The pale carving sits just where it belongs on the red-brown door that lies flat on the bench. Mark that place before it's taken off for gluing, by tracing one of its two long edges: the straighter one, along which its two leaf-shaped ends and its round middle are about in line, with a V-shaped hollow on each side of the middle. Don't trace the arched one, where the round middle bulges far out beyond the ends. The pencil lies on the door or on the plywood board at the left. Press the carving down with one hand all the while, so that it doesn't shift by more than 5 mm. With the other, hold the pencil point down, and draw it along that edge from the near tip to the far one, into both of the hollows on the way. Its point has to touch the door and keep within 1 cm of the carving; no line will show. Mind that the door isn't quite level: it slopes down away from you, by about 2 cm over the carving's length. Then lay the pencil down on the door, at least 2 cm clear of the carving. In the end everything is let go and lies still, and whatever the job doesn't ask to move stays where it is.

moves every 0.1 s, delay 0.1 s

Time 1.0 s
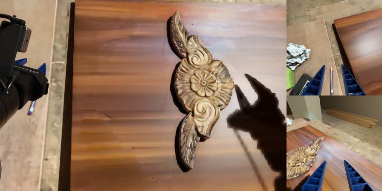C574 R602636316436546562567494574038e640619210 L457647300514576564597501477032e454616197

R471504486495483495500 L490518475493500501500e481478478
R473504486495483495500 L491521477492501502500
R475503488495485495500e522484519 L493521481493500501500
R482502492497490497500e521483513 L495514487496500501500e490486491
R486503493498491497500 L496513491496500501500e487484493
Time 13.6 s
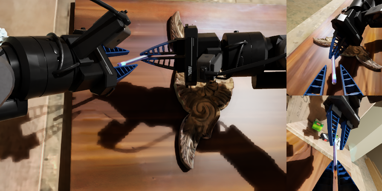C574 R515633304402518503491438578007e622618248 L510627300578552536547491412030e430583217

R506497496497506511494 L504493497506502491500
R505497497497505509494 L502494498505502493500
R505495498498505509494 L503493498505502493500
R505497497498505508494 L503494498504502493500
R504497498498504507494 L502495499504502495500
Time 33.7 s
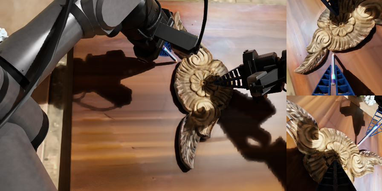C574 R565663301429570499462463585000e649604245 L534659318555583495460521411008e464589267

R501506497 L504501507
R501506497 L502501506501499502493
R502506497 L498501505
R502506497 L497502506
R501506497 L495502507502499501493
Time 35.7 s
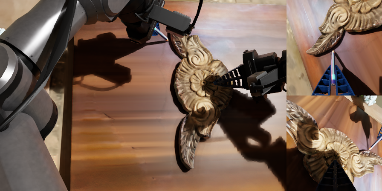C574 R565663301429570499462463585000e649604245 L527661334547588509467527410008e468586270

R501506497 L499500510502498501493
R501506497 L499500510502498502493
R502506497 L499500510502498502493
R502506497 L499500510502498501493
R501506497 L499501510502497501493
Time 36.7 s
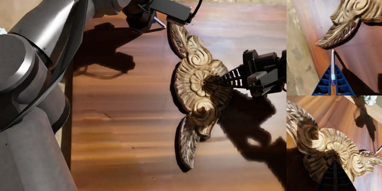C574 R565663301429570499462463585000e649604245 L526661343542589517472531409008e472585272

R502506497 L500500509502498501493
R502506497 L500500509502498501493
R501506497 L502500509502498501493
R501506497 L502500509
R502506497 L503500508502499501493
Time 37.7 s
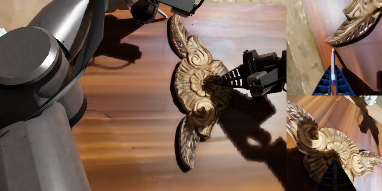C574 R565663301429570499462463585000e649604245 L527662350538589523475534409007e478584274

R501506497 L505499506501498500494
R501506497 L506499506
R502506497 L504499504
R502506497 L504499504502500500494
R501506497 L504499505502499501494
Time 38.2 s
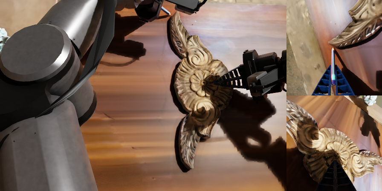C574 R565663301429570499462463585000e649604245 L529662352537589525476535409008e481584275

R501506497 L504499503
R502506497 L505499503
R502506497 L505499503
R501506497 L504500502501499501494
R501506497 L502500502
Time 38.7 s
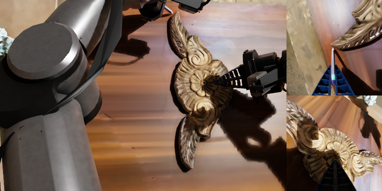C574 R565663301429570499462463585000e649604245 L531662353536590526477535409007e483584276

R502506497
R502506497
R501506497
R501506497
R502506497
R502506497
R501506497
R501506497
R502506497
R502506497
R501506497
R501506497
R502506497
R502506497 L501500500500500501493
R501506497 L503500499
R501506497 L504500499500499502493
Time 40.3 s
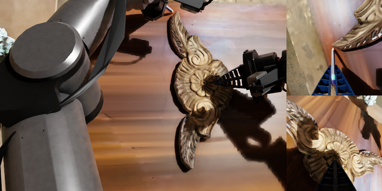C574 R565663301429570499462463585000e649604245 L531662353534590527477536409008e483584276

R502506497 L504500499
R502506497 L503501498501500502494
R501506497 L501501499
R501506497 L497497501
R502506497 L494493503
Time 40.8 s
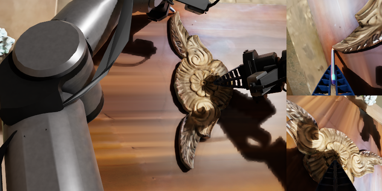C574 R565663301429570499462463585000e649604245 L532662353532590528477536410007e483584276

R502506497 L490493502498495495494
R501506497 L490495501496490488493
R501506497 L485499497495488486493
R502506497 L484498495495488486493
R500497500 L483498493495488486493
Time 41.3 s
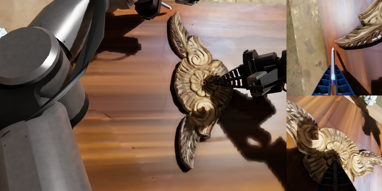C574 R565663301429570499462463585000e649603246 L527660353543586528496533406008e475586273

R499489502 L484500491495488486493
R499484503 L484502489495488486493
R500483503 L485503488495488486493
R503482502 L485504487495488486493
R505480501 L486506486495488486493
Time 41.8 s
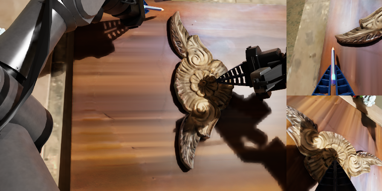C574 R565657301429571498462465586000e650601247 L520660347557575532523523405008e462592264

R507479502500500500514 L487508485495488486493
R507479502500500500509 L488510485495489486493
R508479503501500500517 L490513486495489486493
R510480502501500500511 L491515488495488486493
R511481502501500500520 L496514491496489488493
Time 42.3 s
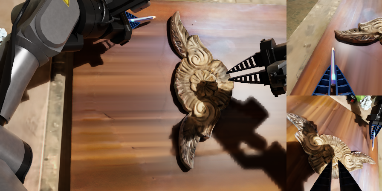C574 R569647301429571497462465585019e653596247 L514666340567562540545507411008e456600253

R510483502501500500515 L499511494497492491493e504518485
R507488502500501500508 L500506497498495494493e505513491
R506491501500501500515 L499504499499497497493
R506491501500500501514 L499502500
R506492501500500501508 L500501501
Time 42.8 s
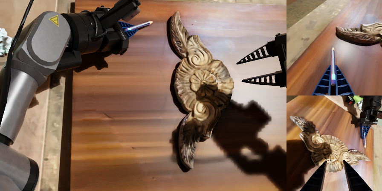C574 R573641301429570497462465585046e656592247 L514670338569558543553501415008e456605248

R505494501e506489500
R505495501e507488500 L500501501
R504497501
R503497501
R503496501 L500502500
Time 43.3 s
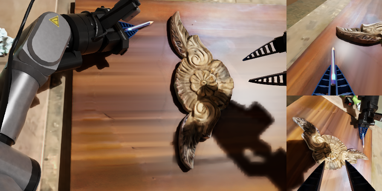C574 R575639302429570497462465585046e658589247 L514670339569557544553500415008e457606248

R503496501 L500502500
R502497501 L499502500499500500524
R500498501 L499501500499500500524
L500500500500501500518
hold
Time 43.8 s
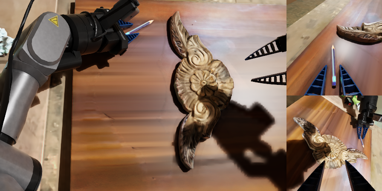C574 R576638302429570498462465586046e659589246 L514671339569558543553500415030e457606248

L501498500
L501498501
hold
hold
hold
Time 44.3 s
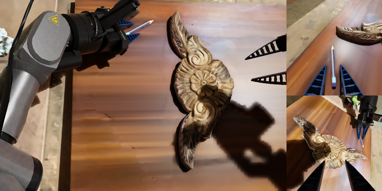C574 R576638302429570498462465586046e659589246 L514671339570557543553500415030e456605248

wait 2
L499491499500500500511
L498483499500500500511
L491472495500500500517
L486465491500500500511
L480463489501500501506
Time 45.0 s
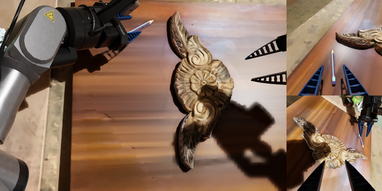C574 R576638302429570498462465586046e659589246 L512659337570557543553499415049e451601246

L478464487
L482476488
L488486492
L495496495
L497499498
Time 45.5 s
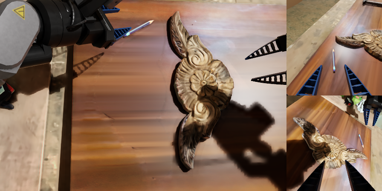C574 R576638302429570498462465586046e659589246 L505648333570557544553501415050e442594241

hold
hold
hold
hold
hold
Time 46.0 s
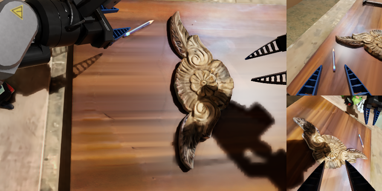C574 R576638302429570498462465586046e659589246 L505648333570557543553500415050e442594241

hold
hold
hold
hold
hold
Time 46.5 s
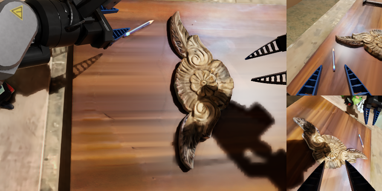C574 R576638302429570498462465586046e659589246 L505648333570557543553500415050e442594241

hold
hold
hold
hold
hold
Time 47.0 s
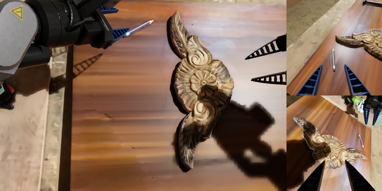C574 R576638302429570498462465586046e659589246 L505648333570557543553500415050e442594241

done
